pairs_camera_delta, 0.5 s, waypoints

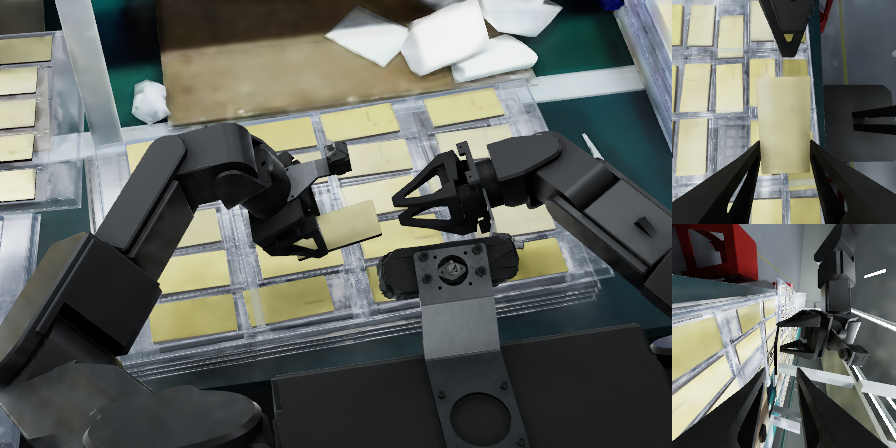R 81 -18 1339, -95 29 9, -25 -57 -79, 35. L -25 10 1352, 53 46 71, 17 77 -62, 53. Camera 1170, 0 -62 -78

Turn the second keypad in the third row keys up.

R: position x=-8 y=+4 z=+5 rotation rx=+0.3 ry=+0.5 rz=+0.4 grip=+1 | L: position x=+0 y=+0 z=-3 rotation rx=+0.3 ry=+0.4 rz=+0.5 grip=-7
